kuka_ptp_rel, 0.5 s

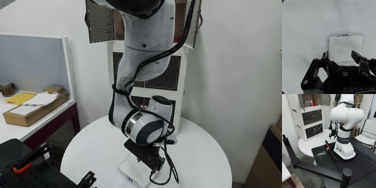R joints -35 59 10 -119 -15 174 -4, 470 -148 97, 2 13 -99, 18 98 13, 74. Camera 16 -369 654, 80 45 -39, 50 -86 3

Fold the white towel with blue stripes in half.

PTP_REL {A1 -0.53, A2 7.80, A3 -0.38, A4 7.58, A5 -0.18, A6 0.07, A7 -1.57}
GRIP(35.4)
